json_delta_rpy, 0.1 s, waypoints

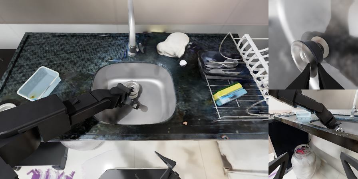R 226 -2 -8, 71 70 1, 70 -71 0, 99. L 560 78 -103, 54 -37 -76, -63 42 -66, 15. Camera 235 54 553, 46 -2 -89, -1 -100 1

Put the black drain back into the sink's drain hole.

{"right": {"position": {"x": 0.9, "y": -0.1, "z": 0.8}, "rotation": {"roll": 0.6, "pitch": -0.4, "yaw": 0.0}, "grip": 1.00}, "left": {"position": {"x": -7.2, "y": -1.6, "z": -10.4}, "rotation": {"roll": 0.7, "pitch": 1.3, "yaw": -1.0}, "grip": 0.00}}
